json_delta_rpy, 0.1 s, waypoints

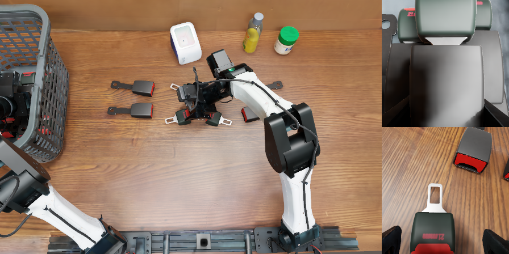R 408 37 65, -9 72 -69, 97 21 10, 68. L 438 542 93, 56 -3 -83, 1 -100 4, 49. Camera 35 46 888, 35 -3 -94, -4 -100 1

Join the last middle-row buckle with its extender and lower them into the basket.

{"right": {"position": {"x": -0.3, "y": 0.2, "z": 0.1}, "rotation": {"roll": 0.2, "pitch": -0.5, "yaw": 0.5}}, "left": {"position": {"x": -12.9, "y": 5.3, "z": -29.0}, "rotation": {"roll": 0.8, "pitch": 5.1, "yaw": 1.3}, "grip": 0.31}}
